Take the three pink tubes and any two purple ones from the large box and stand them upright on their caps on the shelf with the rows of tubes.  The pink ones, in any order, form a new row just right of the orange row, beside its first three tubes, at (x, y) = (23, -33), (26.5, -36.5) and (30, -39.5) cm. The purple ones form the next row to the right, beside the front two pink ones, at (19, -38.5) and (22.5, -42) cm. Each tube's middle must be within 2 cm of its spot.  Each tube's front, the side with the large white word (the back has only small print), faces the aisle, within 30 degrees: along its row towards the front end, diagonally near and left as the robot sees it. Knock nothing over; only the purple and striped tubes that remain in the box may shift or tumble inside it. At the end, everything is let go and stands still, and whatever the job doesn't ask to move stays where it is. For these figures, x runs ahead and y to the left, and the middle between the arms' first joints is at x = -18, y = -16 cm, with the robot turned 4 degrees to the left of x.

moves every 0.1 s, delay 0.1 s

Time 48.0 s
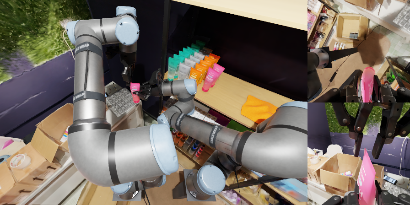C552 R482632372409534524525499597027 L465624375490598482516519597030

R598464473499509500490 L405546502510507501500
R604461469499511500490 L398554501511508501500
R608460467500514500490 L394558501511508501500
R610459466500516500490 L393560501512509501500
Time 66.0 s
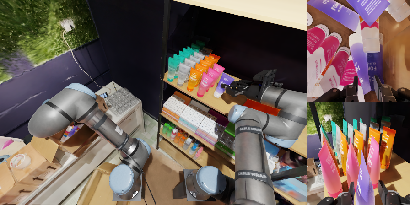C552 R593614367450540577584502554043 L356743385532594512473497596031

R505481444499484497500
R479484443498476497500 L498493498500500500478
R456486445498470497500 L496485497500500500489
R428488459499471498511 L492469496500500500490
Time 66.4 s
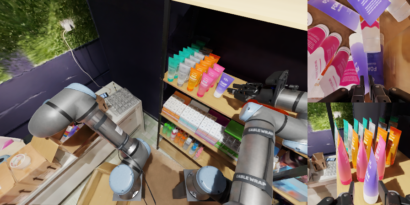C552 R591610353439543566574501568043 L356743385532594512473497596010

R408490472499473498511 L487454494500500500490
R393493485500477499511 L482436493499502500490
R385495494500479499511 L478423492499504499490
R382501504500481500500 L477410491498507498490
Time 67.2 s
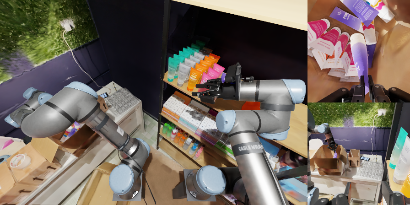C552 R542610353421544542546500589054 L349710382536593506481501598010

R388530536500484501500 L534389488501508496490
R391531534500486501500 L550391489503507495490
R394531532500487500500 L560394490504506495490
R398530529499489500500 L574404492505506493490
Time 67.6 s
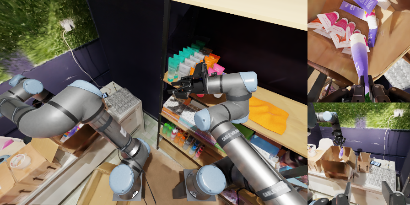C552 R516616362416544531534500594054 L357684379540592504488501599010

R402529527499490500500 L584414494505507492490
R415524523500492500500 L596426496506508491490
R427521519500493500500 L605436497506508490490
R448515513500495500500 L611442498506508490490
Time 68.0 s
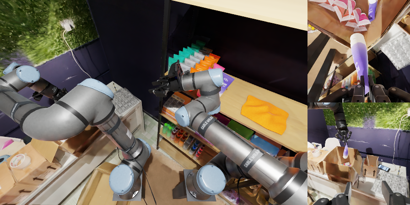C552 R494623369413544524527500596054 L377664377547588505494498600010

R465510509500497500500 L614446498506509489490
R479506505 L615448498506509489490
R489503503 L616449498506509489490
R494502502 L616449498506509488490
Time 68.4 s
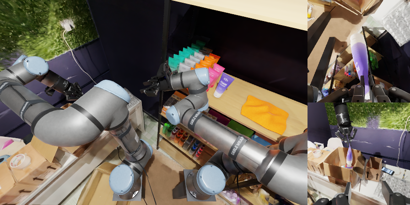C552 R486625371413544522524500597054 L405651377555583505500493600010

R497501501 L617449498506509488490
R498501501 L617449498506509488490
L617449498506509488490
L614450498505508488490
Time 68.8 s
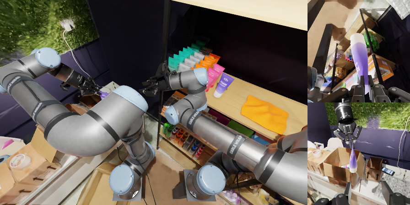C552 R485625371413544522524500597054 L436638377564576504508488599010

L611452498505508489490
L595459498504507490490
L580465498504506492490
L555476498503504494490
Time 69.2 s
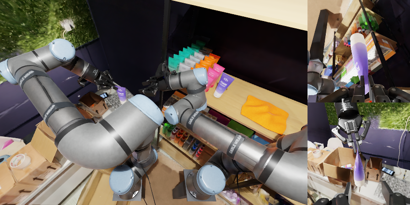C552 R485625371413544522524500597054 L458629376570571503512484598010

L535484498502503496490
L519491498
L510494499
L505496499
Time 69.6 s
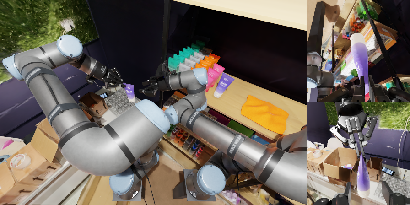C552 R485625371413544522524500597054 L466626376573569502514482597010

L503497499
L501498499
hold
hold
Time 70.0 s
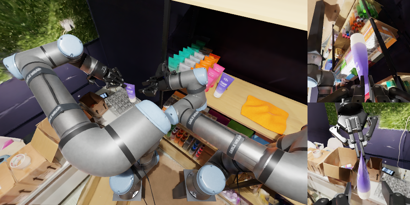C552 R485625371413544522524500597054 L466625375573568502514482597010

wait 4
R489504501502501500492
R477508502503502499492
R464513505504502499492
R454518507504503499490
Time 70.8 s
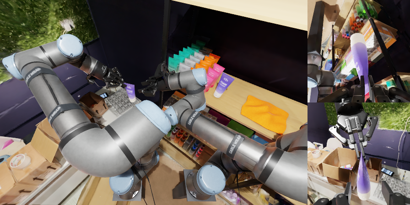C552 R482626372413544523525498597047 L466625375573568502514481597010

R454519508503502499500
R457519509
R467515507
R477510506
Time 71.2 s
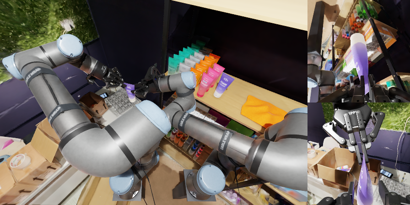C552 R472630374414544526527496596044 L466625375573569502514482597010

R486506504500500500460
R492503502500500500460
R495502501500500500460
R497501501
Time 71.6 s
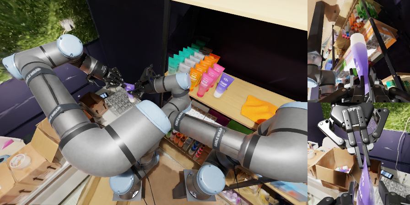C552 R468632375414544526527496596028 L466625375573569502514482597010

R498501500500500500468
R499500500500500501475
R499500500500500501475
R499500500500500500475
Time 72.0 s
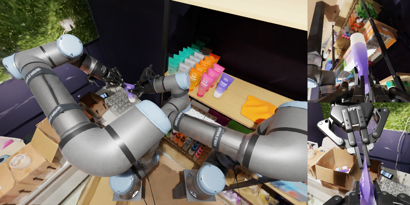C552 R468632375414544526527496596025 L466625376573569502514482597010

hold
hold
hold
hold
L501499500499500500516
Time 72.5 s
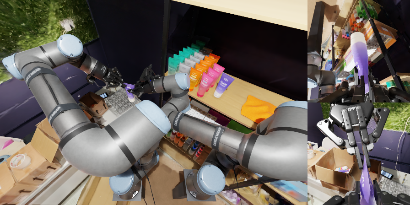C552 R468632375414544526527496596025 L466625376573569502514481597010

L501499500499500500516
L501499500500500500516
L501499500500500500516
L501499500500500500513
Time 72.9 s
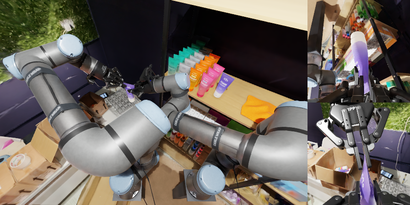C552 R468632375414544526527496596025 L466625376573568502514482597026

hold
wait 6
R513498498499499501490 L491495499
R526496496498499501490 L482491498
R546491492497499501490 L467484497
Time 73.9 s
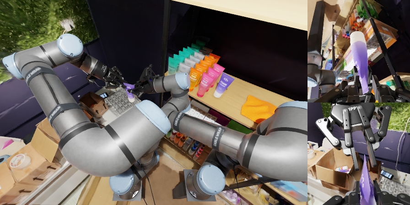C552 R469631374414544525526496596025 L466624376573569502514482597026

R563488488496499501490 L455480496
R579479482496501500490 L446477497
R590473477497504500490 L440476497
R599466473498507500490 L447480498
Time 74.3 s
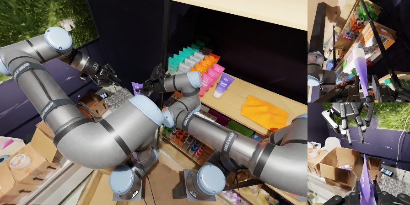C552 R485627371413544524526499597025 L455619375573569502514482597026

R604463470498510500490 L455484498
R608461468499514500490 L469490499
R610461467499516500490 L481494499
R611462467499518500490 L489497500
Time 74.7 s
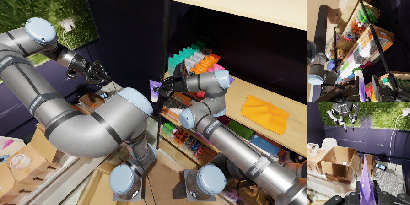C552 R514616363416544533537500593025 L445615375573569502514482597026

R612463467500519500490 L494499500
R613470470500520500490 L497500500
R613474473500521500490 L498501500
R613482478500522500490
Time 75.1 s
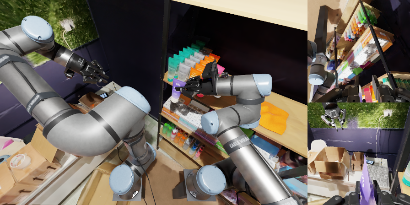C552 R541609356423544546551500586025 L444615375573569502514482597026

R613488482500523500490
R607494489500526500490
R600498495500528501490
R580503507500530501490
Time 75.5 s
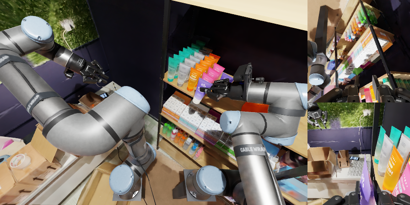C552 R564607353432544559566500575025 L444615375573569502514482597026

R563508518500530501490
R543510523500525500490
R529511525500519500490
R518508520500513500490
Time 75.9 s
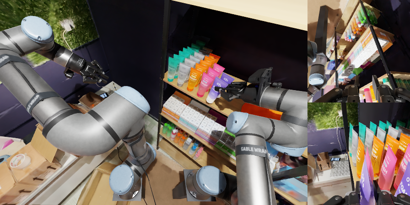C552 R578608357448544573581500558025 L443615375573569502514482597026

R510506515500507500490
R506505510500504500490
R503504506
R502503503
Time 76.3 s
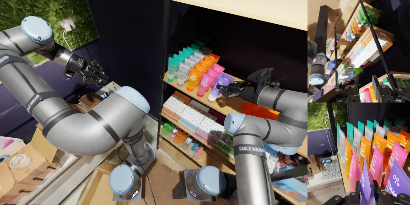C552 R581609360452544576584499554025 L443615375573568502514482597026

R501503502
R501503501
R500502501
R500502501
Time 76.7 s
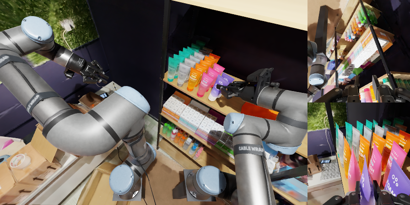C552 R581609360452544576585499553025 L444615375573569502514482597026

hold
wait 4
R501502501498500501490
R502504503496500502490
R502506504495500502490
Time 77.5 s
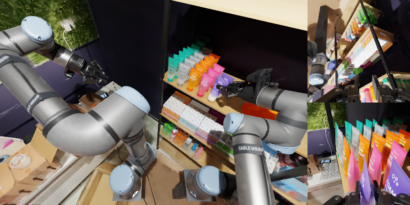C552 R581610361452545576585501553025 L444615375573569502514482597026

R503505505495500502490
R502504504496500502514
R502503502497500501513
R503499498498500501513
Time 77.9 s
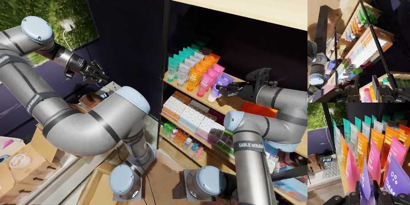C552 R582612362451547574585504553027 L444615375573568502514482597026

R505496495499500500513
R512488484499500500509
R518481474
R526472461
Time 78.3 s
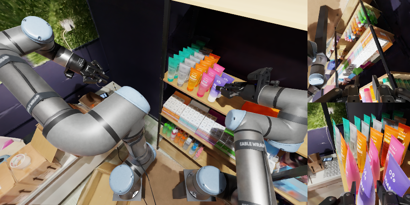C552 R583611360451547573585505553038 L444615375573568502514482597026

R531467452
R530467453
R528469456
R520477468
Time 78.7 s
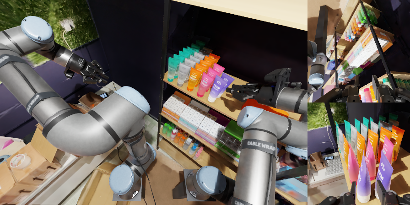C552 R591604349451548573585505553038 L444615375573568502514482597026

R513483478
R508490487
R504494493
R502497496
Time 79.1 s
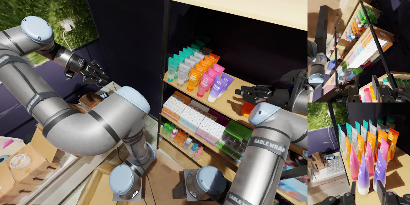C552 R594600344451548573585505553038 L444615375573569502514482597026

R501498498
hold
hold
hold
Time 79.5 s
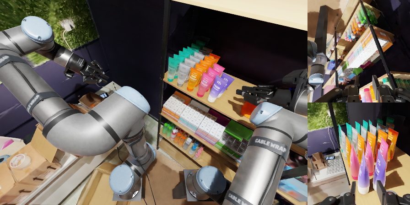C552 R594600344451547573585505553038 L444615375573569502514482597026

hold
hold
hold
hold
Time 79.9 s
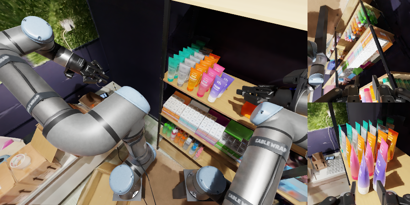C552 R594599343451547573585505553038 L444615375573569502514482597026

hold
hold
hold
hold
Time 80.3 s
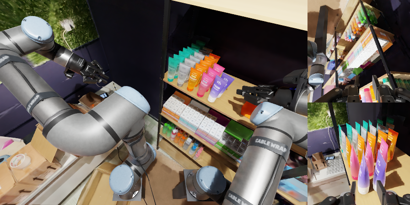C552 R594599343451547573585505553038 L444615375573569502514482597026

hold
hold
hold
hold
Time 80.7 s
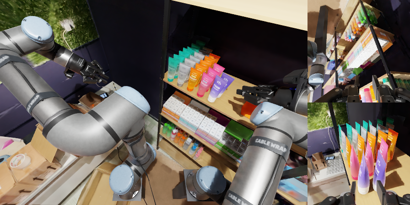C552 R594599343451547573585505553038 L444615375573569502514482597026

done
